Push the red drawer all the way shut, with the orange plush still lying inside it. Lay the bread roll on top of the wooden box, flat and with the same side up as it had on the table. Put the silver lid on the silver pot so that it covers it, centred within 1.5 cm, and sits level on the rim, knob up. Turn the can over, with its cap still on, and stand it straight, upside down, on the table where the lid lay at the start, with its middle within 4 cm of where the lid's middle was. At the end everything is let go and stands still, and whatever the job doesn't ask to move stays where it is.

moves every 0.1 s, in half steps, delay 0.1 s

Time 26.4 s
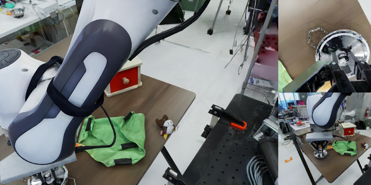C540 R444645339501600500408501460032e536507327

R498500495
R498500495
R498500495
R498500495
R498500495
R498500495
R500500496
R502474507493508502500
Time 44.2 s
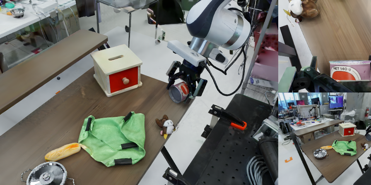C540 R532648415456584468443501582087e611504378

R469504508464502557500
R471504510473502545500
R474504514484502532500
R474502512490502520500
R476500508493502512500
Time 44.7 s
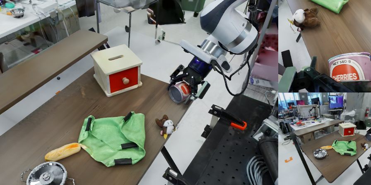C540 R531648415439567458443500582087e623516382

R479502505495500509500
R483502505495500507500
R487504506496500505500
R492506504
R497508501
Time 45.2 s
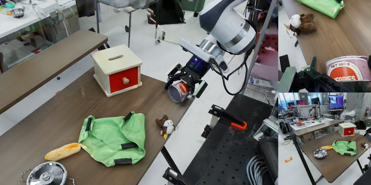C540 R528647416437564457444500583087e624518382

R500508500
R503508497
R503508497
R504508495
R504508495
R504508495
R504508495
R504508495
R507506498
R509502503
R512498507
R517496511
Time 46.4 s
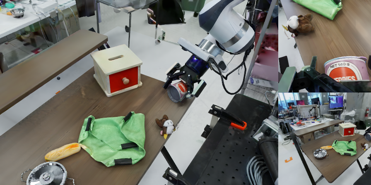C540 R528647417436563456444500583087e624519383

R522498515
R528500517
R530502517
R530504516501498498500
R527504512
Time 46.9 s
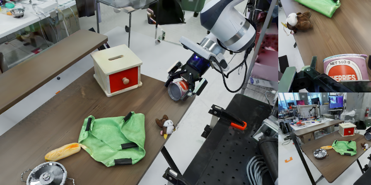C540 R530647420436564457444500583087e624519383

R526506510
R527508508501496498500
R524506505
R522506504
R521506501
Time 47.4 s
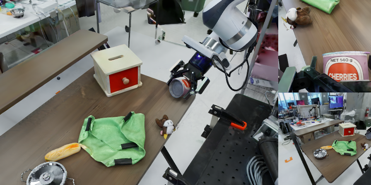C540 R532648422436563456443499582087e624520383

R519506501
R518504498
R515504495
R515502495
R513502494
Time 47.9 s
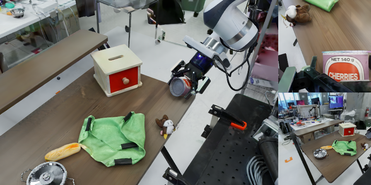C540 R532648422436563456443499582087e624521383

R513500494
R512498496
R509494499
R506492500
R504492500
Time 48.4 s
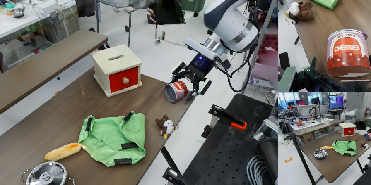C540 R534650422437564456442499581087e624521383

R504492500
R504492501
R504492500
R503494499
R501496496
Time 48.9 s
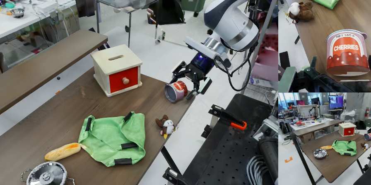C540 R534649422437564456442499581087e624521383

R500498496
R500500496
R500500496
hold
hold
